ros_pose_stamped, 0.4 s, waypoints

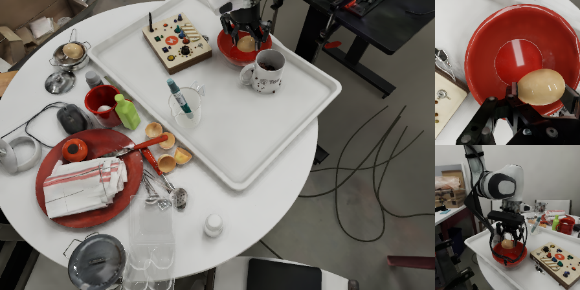R 432 -27 76, -15 3 -99, -42 90 9, 60. Camera 920 393 684, -31 -34 -89, -75 66 0
pose: {position: {x: 0.4315, y: -0.0269, z: 0.0756}, orientation: {x: 0.221, y: -0.972, z: -0.032, w: 0.072}}
gripper: {position: 0.0596}

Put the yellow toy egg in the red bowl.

pose: {position: {x: 0.4383, y: -0.0367, z: 0.0384}, orientation: {x: 0.215, y: -0.974, z: -0.022, w: 0.066}}
gripper: {position: 0.0191}
